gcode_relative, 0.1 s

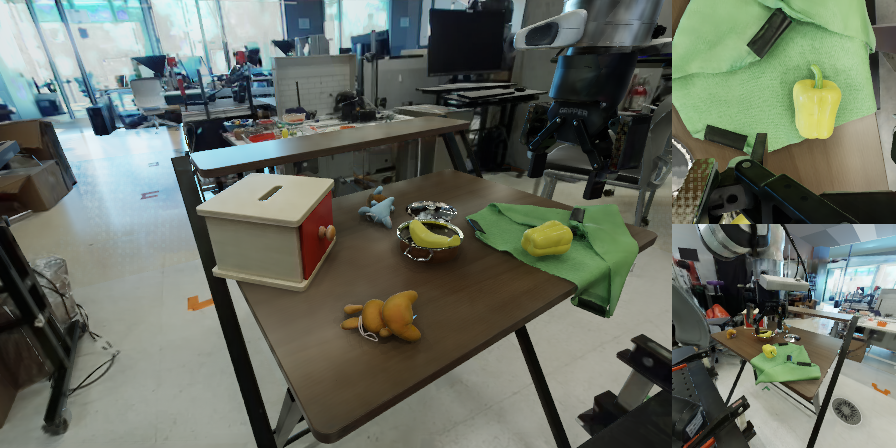R 537 21 107, -1 0 -100, -99 14 1, 89. Camera 252 458 279, 84 -31 -45, -37 -93 -4

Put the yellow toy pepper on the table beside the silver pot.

G91 G1 X-0.8 Y-2.0 Z-11.3
